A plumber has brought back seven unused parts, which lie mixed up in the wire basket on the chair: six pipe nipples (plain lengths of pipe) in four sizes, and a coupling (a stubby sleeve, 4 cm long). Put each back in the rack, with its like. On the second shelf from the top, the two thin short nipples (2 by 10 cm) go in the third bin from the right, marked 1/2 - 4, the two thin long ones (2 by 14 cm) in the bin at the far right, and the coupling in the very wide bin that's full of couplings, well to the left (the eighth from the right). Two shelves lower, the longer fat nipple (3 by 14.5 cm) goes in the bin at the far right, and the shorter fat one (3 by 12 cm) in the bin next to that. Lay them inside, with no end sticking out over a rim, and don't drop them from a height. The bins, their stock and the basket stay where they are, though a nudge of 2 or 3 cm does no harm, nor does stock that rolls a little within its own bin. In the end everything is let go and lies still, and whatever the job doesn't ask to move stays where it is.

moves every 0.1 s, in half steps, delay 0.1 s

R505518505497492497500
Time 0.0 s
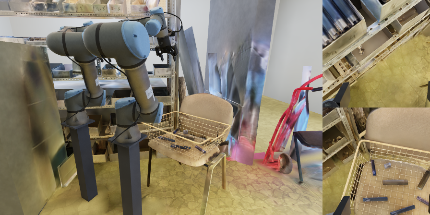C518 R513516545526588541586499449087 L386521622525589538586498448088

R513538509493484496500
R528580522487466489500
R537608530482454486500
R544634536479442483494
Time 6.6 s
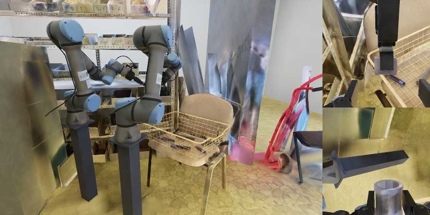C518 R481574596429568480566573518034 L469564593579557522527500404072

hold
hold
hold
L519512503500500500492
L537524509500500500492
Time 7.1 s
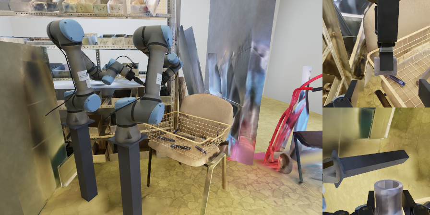C518 R481574596429568480565573518034 L470564593579557522527500404072

L558538516500500500485
L563542519500500500493
L558540516500500500491
L547534513
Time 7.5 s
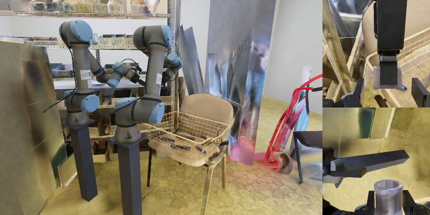C518 R481574596429568480565574518034 L480570596579557522527500404057

L525518508500500500460
L511506503500500500460
L500498500500500500460
L500498500500500500461
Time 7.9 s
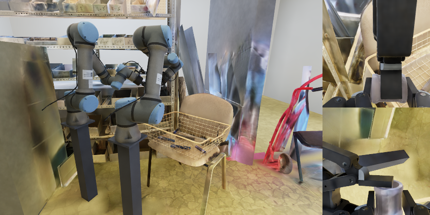C518 R482574596429568480565574518034 L484574597579557522526500404039

L498498500500500500461
L500498502500500500461
R500500500500500500516
R500502500500500498516
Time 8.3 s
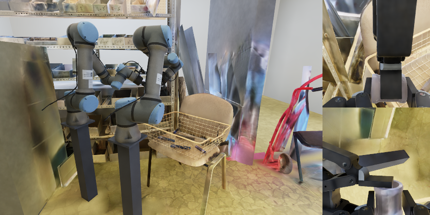C518 R482574596429568480565574518034 L484573597579557521526499404039

R500502500500500498516
R498502500500500500511
R498498499
hold
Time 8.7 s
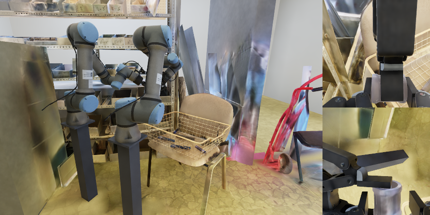C518 R482574596429568480566573518050 L484573597579557521526500404039

hold
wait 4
R514486505
R529474509
R567454512503498497500
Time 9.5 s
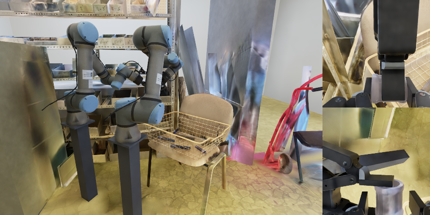C518 R482572596429568480565573518050 L484573597579557521526500404039

R593448509507496494500
R606500479518486483505 L480488503499496502490
R600560448527478475505 L463476507495492505490
R592604425531472467508 L422450518491482513490
